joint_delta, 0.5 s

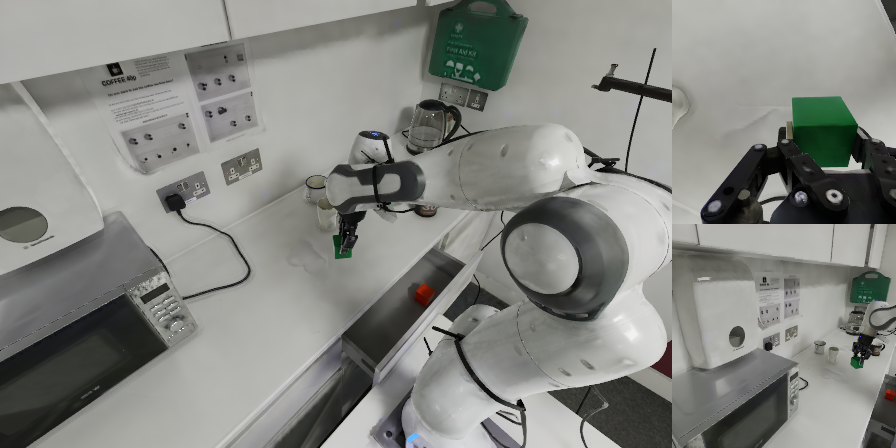R joints 4 -21 -23 -145 4 129 -72, 424 -114 125, 11 17 -98, -79 61 1, 51. Camera -16 332 770, 54 -51 -67, -70 -72 -1

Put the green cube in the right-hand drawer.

R459520459506510521497460
